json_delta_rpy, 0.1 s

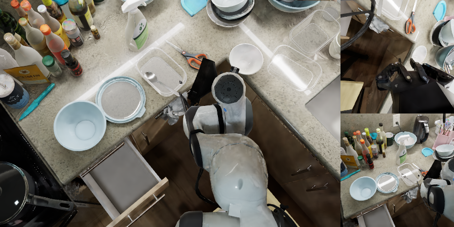R 422 -430 151, 19 -34 -92, 44 -81 39, 38. Camera 221 -22 1258, 22 -17 -96, -62 -78 0

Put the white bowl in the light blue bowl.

{"arm": {"position": {"x": 2.1, "y": -7.0, "z": -2.4}, "rotation": {"roll": -0.1, "pitch": -0.2, "yaw": -0.8}}}
